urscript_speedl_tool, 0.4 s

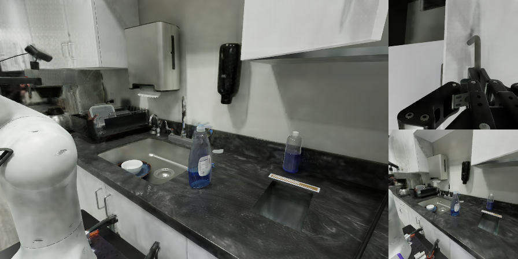R 209 -196 319, 79 47 40, -45 1 89, 9. Camera 558, 0 27 96, 100 -1 0

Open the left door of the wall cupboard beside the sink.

speedl(in_tool([0.060, 0.068, -0.119, 0.13, 0.00, 0.06]), a=5)
rq_move(254)
